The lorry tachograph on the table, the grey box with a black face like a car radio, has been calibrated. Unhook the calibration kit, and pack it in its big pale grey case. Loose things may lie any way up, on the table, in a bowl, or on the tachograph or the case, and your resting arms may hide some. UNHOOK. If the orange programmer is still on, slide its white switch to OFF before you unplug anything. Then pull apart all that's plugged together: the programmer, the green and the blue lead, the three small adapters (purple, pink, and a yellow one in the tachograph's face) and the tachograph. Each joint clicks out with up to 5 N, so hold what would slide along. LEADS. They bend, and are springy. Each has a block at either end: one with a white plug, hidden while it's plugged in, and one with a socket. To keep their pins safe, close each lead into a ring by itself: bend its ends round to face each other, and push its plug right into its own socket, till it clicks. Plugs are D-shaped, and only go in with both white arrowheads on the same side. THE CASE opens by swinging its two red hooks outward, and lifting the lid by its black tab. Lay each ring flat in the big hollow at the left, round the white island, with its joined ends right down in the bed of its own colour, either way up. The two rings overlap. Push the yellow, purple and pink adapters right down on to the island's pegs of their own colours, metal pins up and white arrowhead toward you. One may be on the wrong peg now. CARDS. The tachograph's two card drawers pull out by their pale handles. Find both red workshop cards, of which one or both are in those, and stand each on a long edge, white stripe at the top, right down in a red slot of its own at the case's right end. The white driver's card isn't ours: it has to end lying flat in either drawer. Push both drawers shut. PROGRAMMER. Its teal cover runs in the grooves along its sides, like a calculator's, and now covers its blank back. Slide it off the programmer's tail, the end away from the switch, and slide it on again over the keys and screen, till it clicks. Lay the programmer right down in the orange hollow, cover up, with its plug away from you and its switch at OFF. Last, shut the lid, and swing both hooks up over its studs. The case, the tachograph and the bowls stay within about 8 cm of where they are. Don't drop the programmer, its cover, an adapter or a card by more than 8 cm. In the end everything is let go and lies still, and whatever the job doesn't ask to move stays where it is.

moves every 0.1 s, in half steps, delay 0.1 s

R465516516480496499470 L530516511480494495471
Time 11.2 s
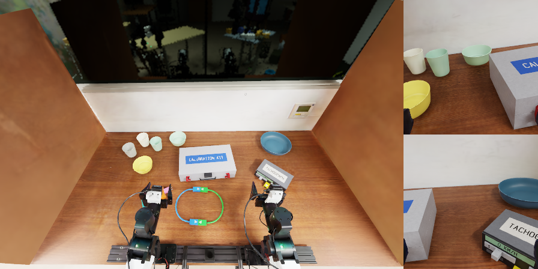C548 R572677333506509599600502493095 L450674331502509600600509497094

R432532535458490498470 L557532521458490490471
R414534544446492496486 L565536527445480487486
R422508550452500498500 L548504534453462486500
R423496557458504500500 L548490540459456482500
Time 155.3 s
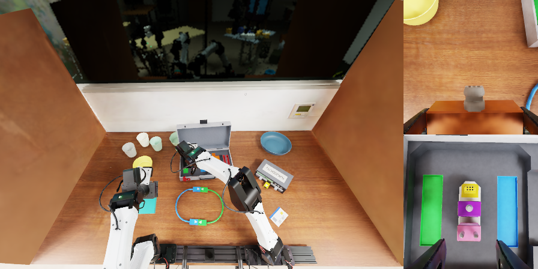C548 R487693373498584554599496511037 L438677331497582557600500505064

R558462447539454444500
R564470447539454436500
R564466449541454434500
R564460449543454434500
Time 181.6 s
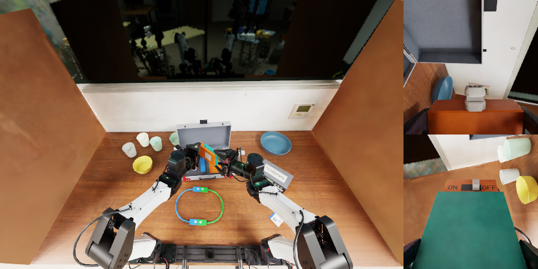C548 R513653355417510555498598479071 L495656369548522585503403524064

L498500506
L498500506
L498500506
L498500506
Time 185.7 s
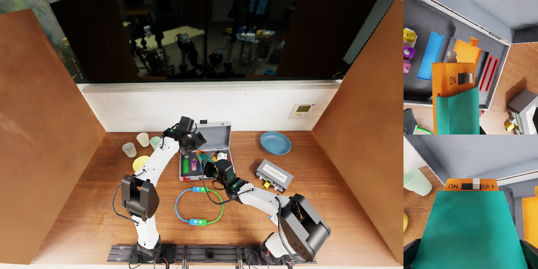C548 R506679364461541582589541521071 L495665379536585539577450539090

R510538537539520426490 L522552543515524559500
R510540535540520424490 L518562545515520561500
R513546531538520424490 L516570547517518563500
R517534521525518441490 L502552534514510547500
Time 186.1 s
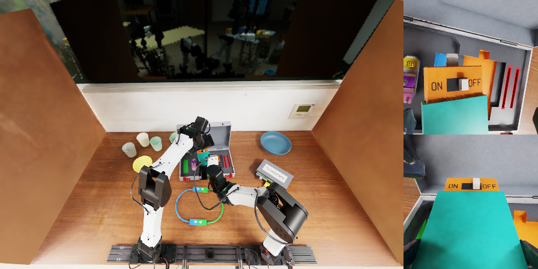C548 R504686368478532592597506522071 L502674386517589541592471525090

R520520511512514458490 L493528520509506530500
R518500509507510478490 L487500513507500516500
R510492506505508488490 L491494512508500510500
R506494506504506494490 L494500508504500506500
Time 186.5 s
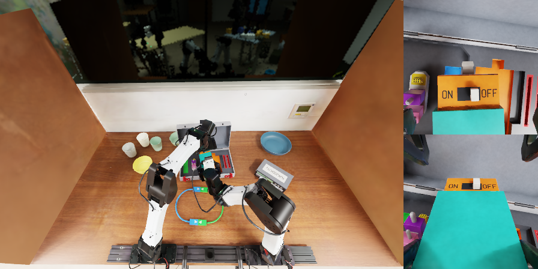C548 R506690370487529595597485518071 L502678388506590544596483520090

R504494506502506496490 L496502504
R502496504 L500504502
R498496504 L500504502
R496496504 L502504502
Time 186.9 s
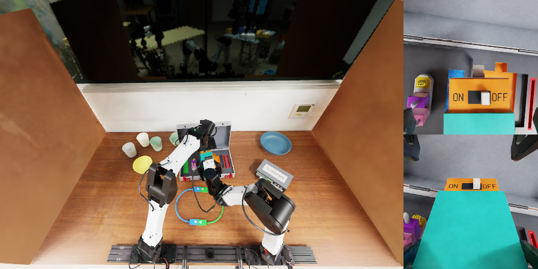C548 R507689370490528595597483515071 L502678389504589545597485520090

R496498504 L502504500
L502504500
hold
hold
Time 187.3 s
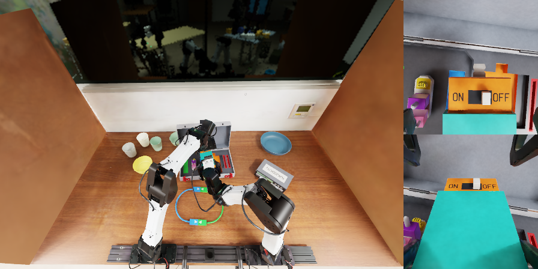C548 R507689371490528596597483515071 L502678389504589545597486520090

hold
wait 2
L506510504
L508520510
L509530514500502502500
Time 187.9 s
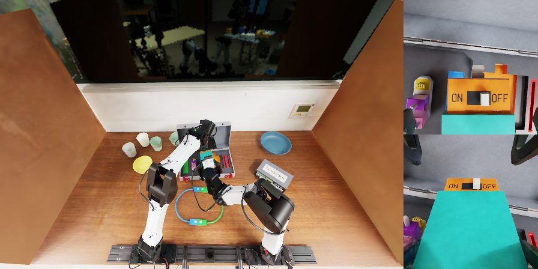C548 R507689371490528596597483515071 L502679390504589546597485520090

L509532516
L506520508
L504516508
L504514508
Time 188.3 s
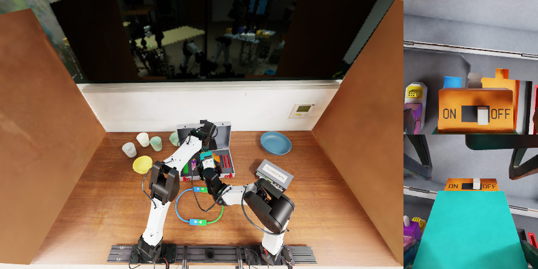C548 R507689371490528596597483515071 L503684392504589545597486519090

L504518510
L502514506
L500512506
L500510508
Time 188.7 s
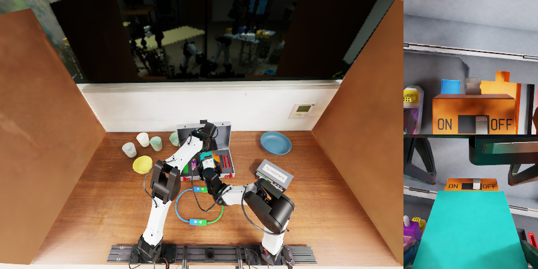C548 R507689371490528596597483515071 L504686393504589545597486519090

L500514508
L498518508
L496514506
L496508504
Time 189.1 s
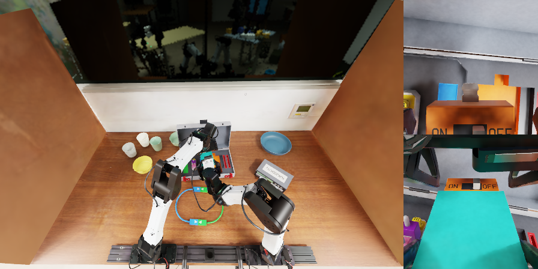C548 R507689371490528596597483515071 L505688394504589546597486519090

L494502502
L494502504
L494502502
L496502502
L496502502
L496502502
L496506502500500500486
L494510500500500500486
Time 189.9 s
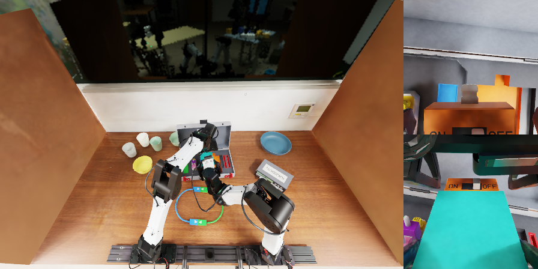C548 R507689371490528595597483515071 L505688394504589546597486519087

L494510498500500500494
L490514494
L490512492
L490510492
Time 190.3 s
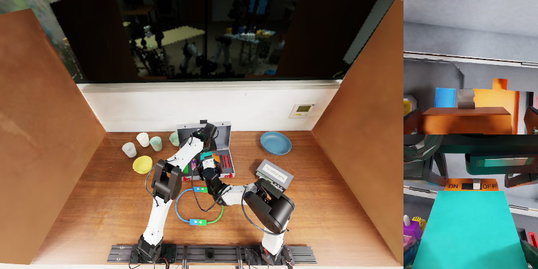C548 R507689371490528595597483515071 L505689395505588547597485518077

L490508492
L490508492
L492504494
L494498496
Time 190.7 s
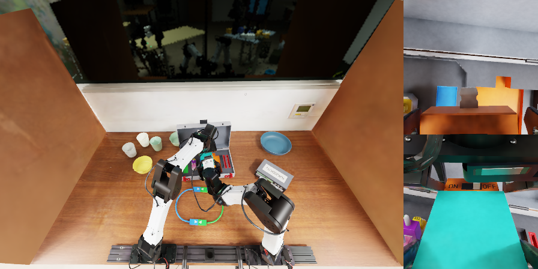C548 R507689371490528595597483515071 L505690395504589546597486518077

L496494498
L496492498
R502496500 L498490498
R502496500 L498490498
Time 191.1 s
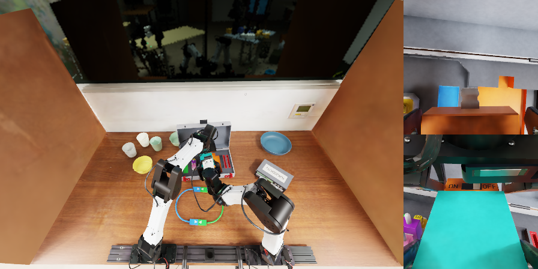C548 R506689370489529595597483516071 L504691395504589546597486518077

R502496500 L498490498
R502496500 L500490498
R502496500 L502490498
R502496500 L502490500
R502496500 L502490500
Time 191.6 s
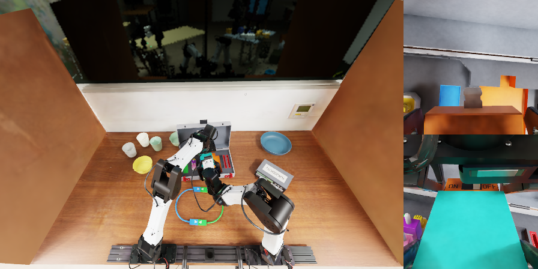C548 R507689370490529595597483516071 L504691394504589546597486519077

L502494500
hold
hold
hold
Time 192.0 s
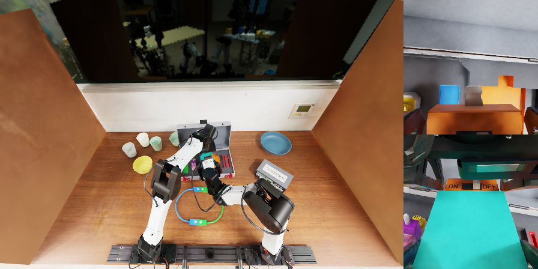C548 R507689370490529595597483515071 L504690394504589546597486518077

L502500500500500500460
L502500500500500500460
L502498500500502500460
L502500500500500500460
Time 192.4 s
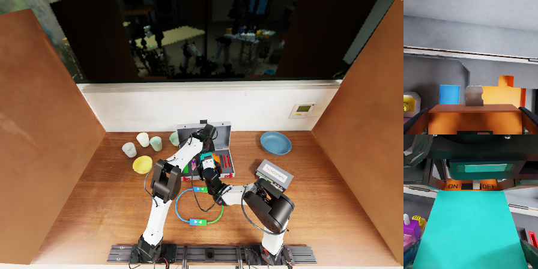C548 R507689370490528595597483515071 L504690394504589546597486518064

L502500500500500500460
hold
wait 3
R500500500500498500524
R500500500500498500524
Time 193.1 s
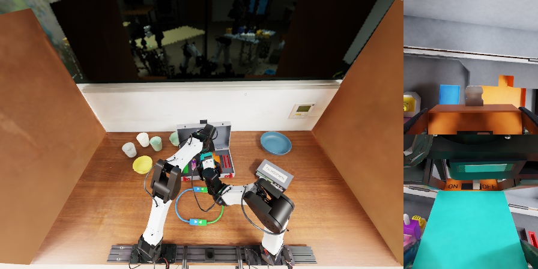C548 R507689371490528595597483515073 L504690394504589546597486518064

R500500500500500500520
R500510498 L504496504
R502512498 L502496504
R502512498 L502496504
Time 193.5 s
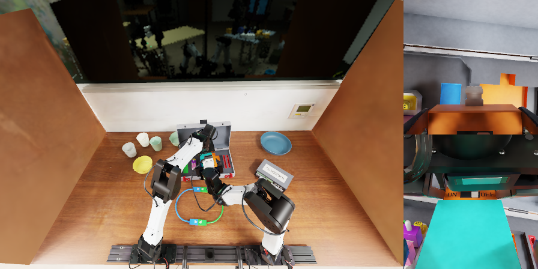C548 R506687371490526596598484515094 L504690394504589545597487519064

R502510498 L502496504
R502510498 L502496504
R503502470 L502498504
R509492442 L502496504
R514484417 L502496504
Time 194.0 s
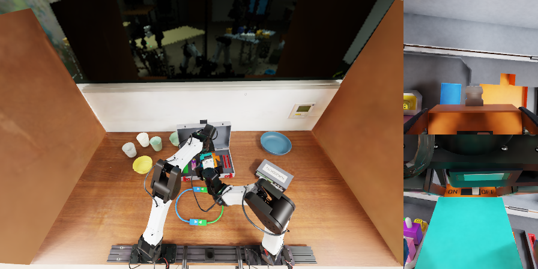C548 R506688369489527596597483516094 L504690394504589545597487519064

R520484411 L502496504
R567508431484520505500 L518496507508502504490
R612532449471538511500 L532496507514504509490
R640536462467552521500 L538498510517504515490
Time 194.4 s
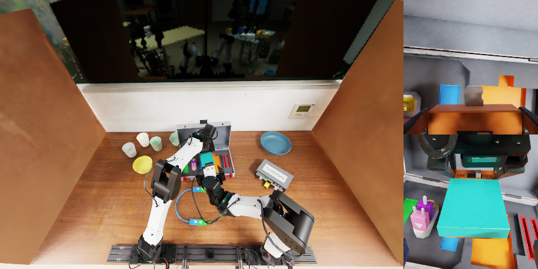C548 R510685356491533594597482516094 L504690395504588547597486518064

R647532471471558529500 L544504506517506519490
R649532473471560531500 L542510508517504521490
R645534471471558531500 L536518510517504523490
R640538468471556531500 L528526511515502525490
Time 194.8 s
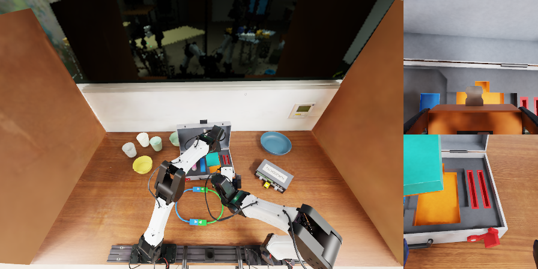C548 R534689350514552585599488491094 L513687395502583556598488513064

R632540468470554533500 L526528511515502525490
R628542466469552531500 L516532509511500521490
R624542466467550531500 L504536506507500516490
R622538467467550531500 L496538506503498514490
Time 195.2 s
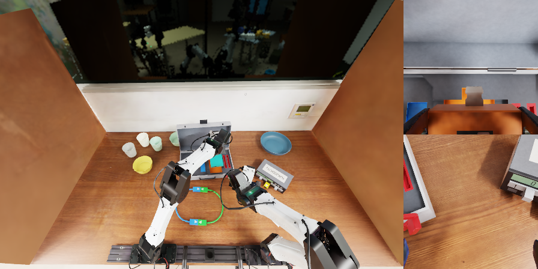C548 R559694344532568566592495461094 L519688396498578562599494510064

R615532471469548529500 L490546502499498512490
R599532484475538527500 L488560495495498514490
R584542494477530523500 L488568491493500514490
R554560506481514515500 L485576487491500516490
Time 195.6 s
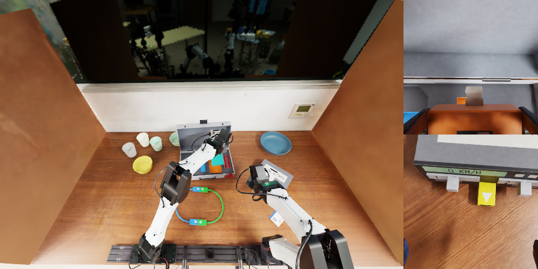C548 R580699339538581544577498436094 L520688398499575566599492511064

R531570513486502509500 L485580487491500516490
R511552513492496506500 L485570487491500514490
R504540492488496501500 L485560487491500514490
R501532486490496502500 L485554487491500514490
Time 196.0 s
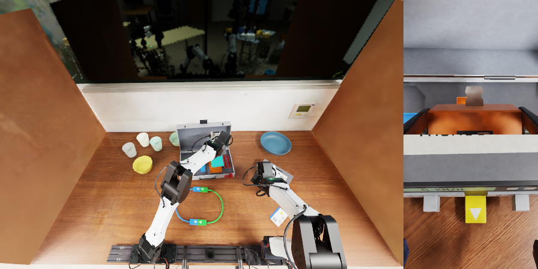C548 R586704343536585539574500433094 L520692398498575566599493511064

R503528486490498500500 L487550487493500514490
R503528484490498500500 L487550487493500514490
R503530484490498500500 L485550487491498514490
R503524486492498500500 L488542489493500512490
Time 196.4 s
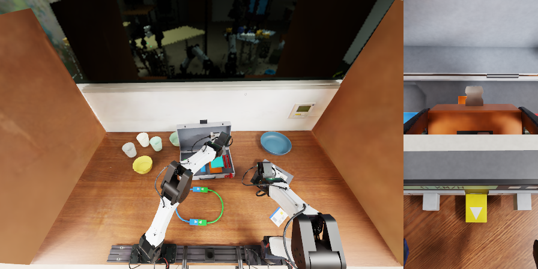C548 R586705342536585538574499433094 L519694398497576565599495511064

R502516490 L492528492496500508490
R502506496 L496512494
hold
hold
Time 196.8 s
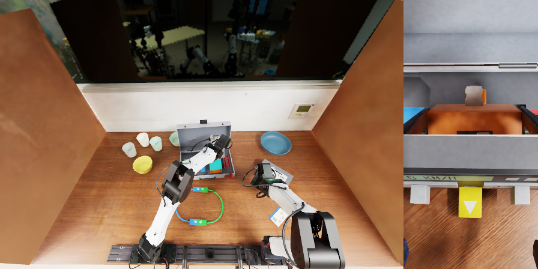C548 R586708341536586536575497434094 L518698397494577563599499511064

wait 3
L502502500
L502508500
L502514500
L502518498
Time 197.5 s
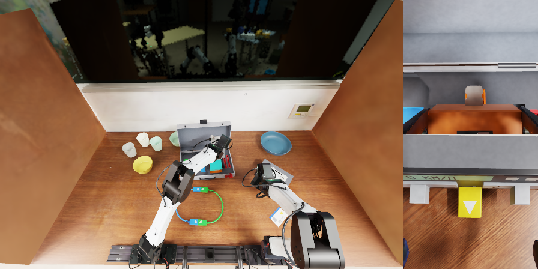C548 R586708341536586536575497434094 L518699397494577563599499511064

L502520498
L502520498498500502490
L502522498
L502522498
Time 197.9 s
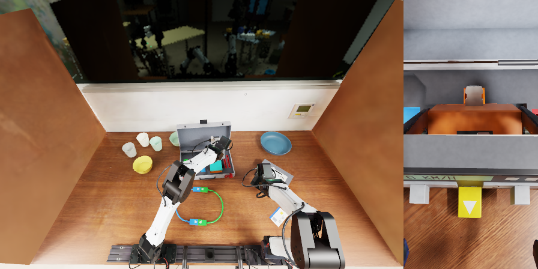C548 R586708341536586536575497434094 L518701397494577563599500510064

L502516500
L500510500
L500506500
L500506500
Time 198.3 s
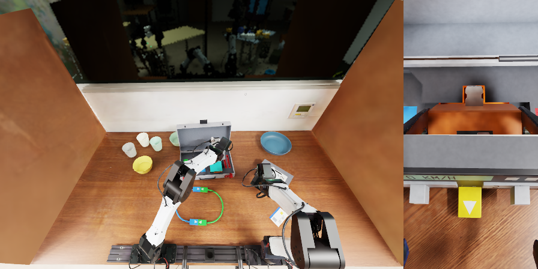C548 R586708341536586536575497434094 L518702396493577563599500510064

L500506500
L500504500
L500504500
hold
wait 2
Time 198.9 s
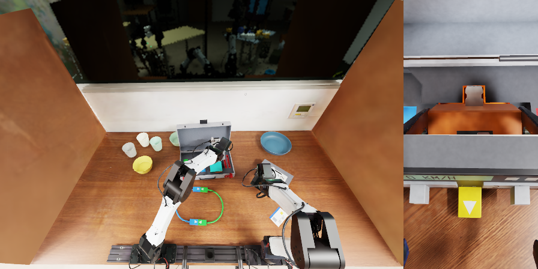C548 R586708341536586536575497434094 L518703396493577563599500510064

hold
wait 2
L500504500
L500508500
L500512500
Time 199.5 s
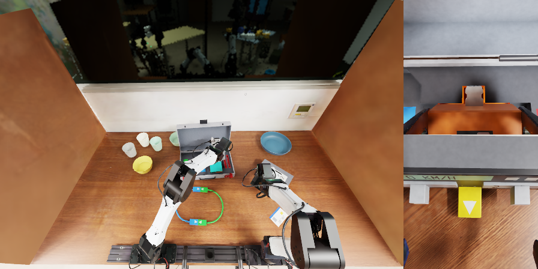C548 R586708341536586536575497434094 L519703396493577563599500510064

L500514500
L500514500
L500512500
L498508500
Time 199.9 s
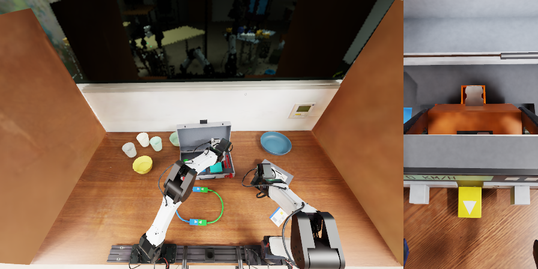C548 R586708341536586536575497434094 L519705397493577563599500510064

hold
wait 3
L500502496496500500490
L500506492492500500490
L500510494488500499490
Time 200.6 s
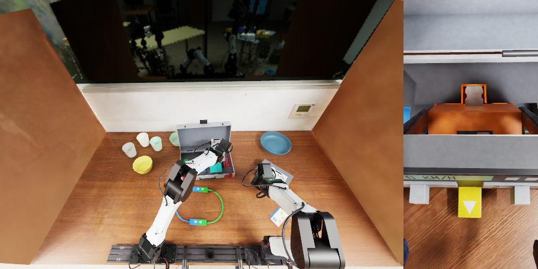C548 R586708341536586536575497434094 L518706396493578562599501510064

L504512498486500497490
L506514500484500495490
L508516502482500493490
L508520500480502491490
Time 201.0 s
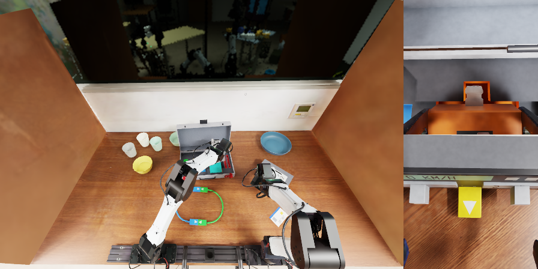C548 R586708341536586536575497434094 L518708396491580559599503511064

L510522500480502491490
L512522501482502489490
L512524501482502491490
L510522496486502491490
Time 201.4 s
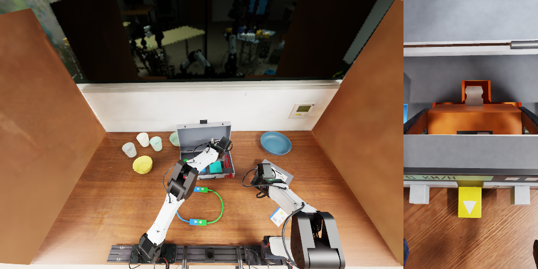C548 R586708341536586536575497434094 L518710396491585553599504510064

L510516496490502492490
L508514496492500494490
L508514498492500494490
L506514498492500494490
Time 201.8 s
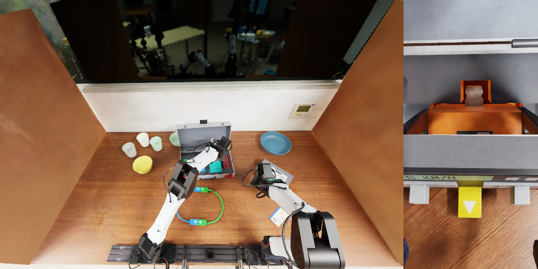C548 R586708341536586536575497434094 L518711396492586551599503510064

L506512498494500494490
L504510498496500496490
L502508500
L500506500
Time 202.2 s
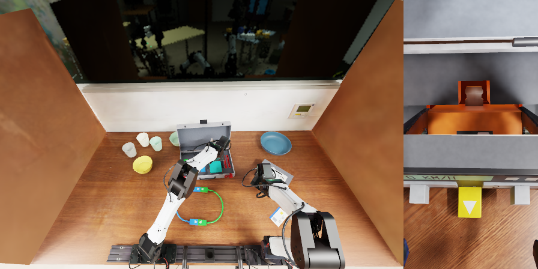C548 R586708341536586536575497434094 L518712397494587548600501510064

L500504500
L500504500
L500500500500498500514
L500498500500500500511
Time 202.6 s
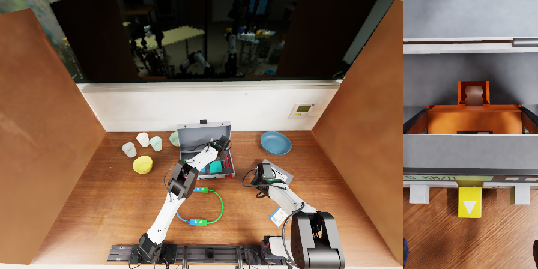C548 R586708341536586536575497434094 L519712397494587548599501510064

L500498500500500500509
L504498500
L504498500
L504498500
L504498500
L504498500
L504498500
L504498500
L504498500
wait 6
R500500500500500500460
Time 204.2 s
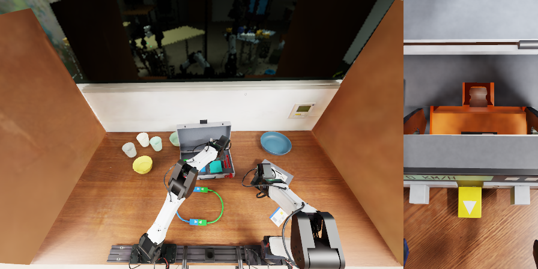C548 R586708341536586536575497434094 L518712397493587548599502511074

R500500500500502500460
R500500500500502500479
hold
hold
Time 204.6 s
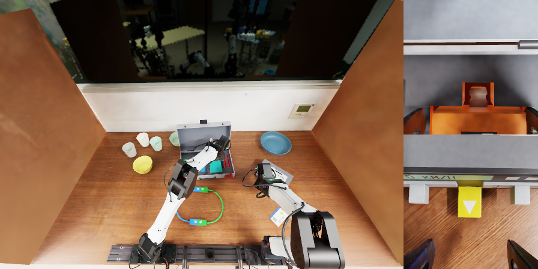C548 R586708341536586536575497434053 L518712397493587548599502511074

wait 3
R506512508
R513526517
R511524513
R512528505
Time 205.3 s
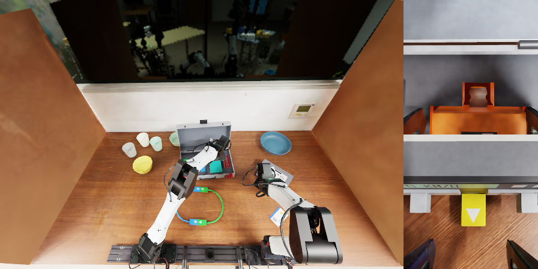C548 R587710343536586537574498433053 L518712397493587548599502511074

R510526506
R512530507
R506522500496496502500
R504518500496494502500
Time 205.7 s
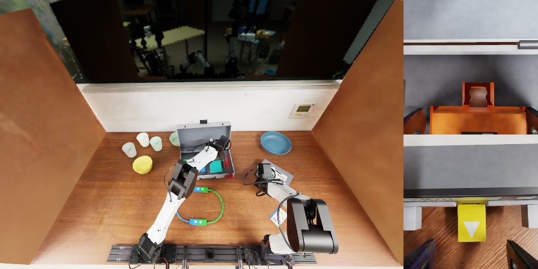C548 R589714345537586536573497432053 L518712397493587548599502511074

R502516502
R504520504
R502522502
R504522502
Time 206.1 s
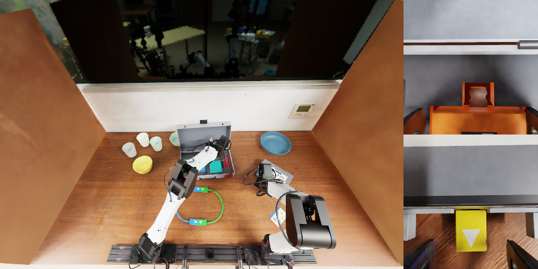C548 R590716346537586536573498432053 L518712397493587548599502511074

R502518500
R500514498
R498510496
R498506498
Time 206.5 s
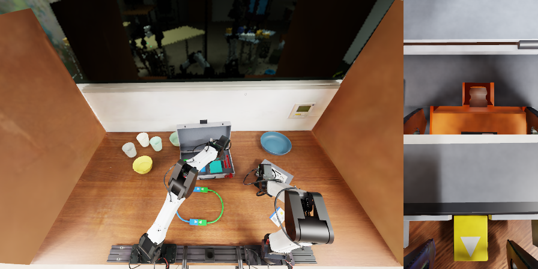C548 R591718346536586536573497432053 L518712397493587548599502511074

R498506498
R498504498
R498504498
R498504498
hold
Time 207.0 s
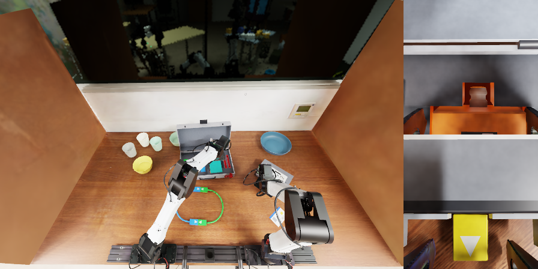C548 R591718346536586536574497433053 L518712397493587548599502511074

hold
hold
R502500500500502500460
R502500500500502500460
